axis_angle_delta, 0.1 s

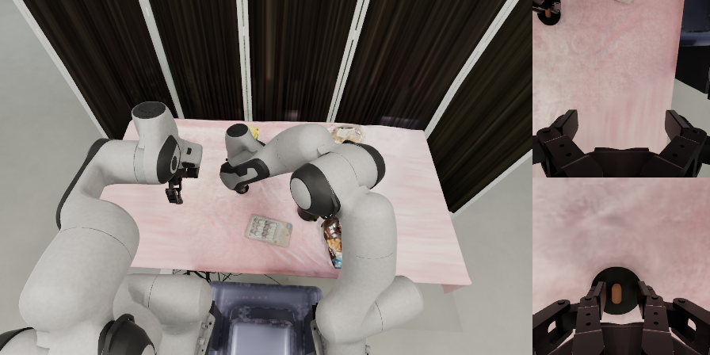R 502 104 42, -1 0 -100, -100 0 1, 32. L 324 262 299, -1 0 -100, -100 -2 1, 85. Camera -139 -3 1093, 54 1 -84, 4 -100 1

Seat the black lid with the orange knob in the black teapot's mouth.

right position: 0.6 0.5 -0.7; rotation: 0.30 -0.74 -0.60 0.7; gripper: 3.2
